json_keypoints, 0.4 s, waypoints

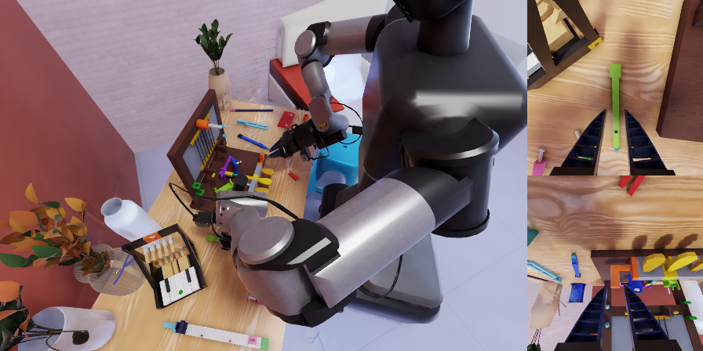R 330 -120 102, 67 -2 -74, 2 100 0, 26. L 403 242 46, 26 3 -97, 10 -99 0, 28. Camera 220 458 796, 13 -55 -83, -97 -22 -1
{"right": {"points": [249.7, -117.8, 191.5, 329.5, -143.1, 102.5, 330.6, -96.9, 102.3]}, "left": {"points": [372.2, 239.0, 161.6, 405.6, 218.4, 45.6, 400.7, 266.3, 45.7]}}

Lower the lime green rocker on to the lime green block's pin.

{"right": {"points": [249.5, -117.9, 191.3, 329.3, -143.0, 102.3, 330.4, -97.2, 102.1]}, "left": {"points": [378.0, 239.1, 131.0, 410.9, 218.6, 15.0, 406.1, 266.2, 15.1]}}
